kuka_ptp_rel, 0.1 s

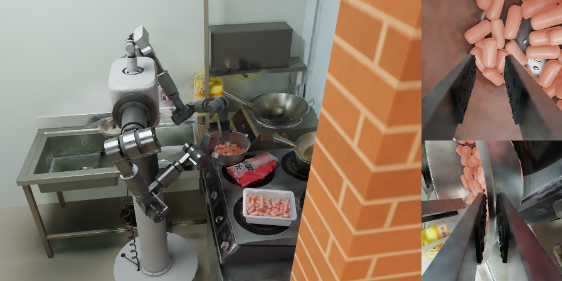R joints 104 -102 -119 -97 13 66 71, 375 92 101, 51 60 -62, -40 -47 -79, 8. L joints -115 -98 147 -98 -7 132 -58, 434 239 85, 3 29 -96, 1 -96 -29, 25. Camera 116 -1552 1328, 11 82 -56, 99 -14 0

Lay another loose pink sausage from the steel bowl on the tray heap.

R: GRIP(3.5)
L: PTP_REL {A1 0.17, A2 0.12, A3 0.13, A4 0.25, A5 0.14, A6 -0.57, A7 -0.01}
L: GRIP(24.7)
